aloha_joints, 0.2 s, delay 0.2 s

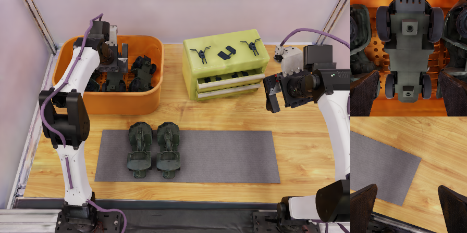R joints 0 77 84 -63 -12 -16, 303 -282 243, 52 20 -83, 35 -94 0, 84. L joints -5 122 111 -45 -2 -3, 514 267 133, 54 -1 -84, -2 -100 0, 83. Camera -183 21 969, 51 2 -86, 1 -100 -1
[-0.085, 2.122, 1.933, -0.785, -0.040, -0.055, 0.98, 0.008, 1.351, 1.464, -1.104, -0.206, -0.282, 0.99]

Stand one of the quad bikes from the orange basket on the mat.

[-0.079, 2.189, 1.880, -0.671, -0.024, -0.044, 1.00, 0.008, 1.351, 1.464, -1.105, -0.206, -0.282, 1.00]
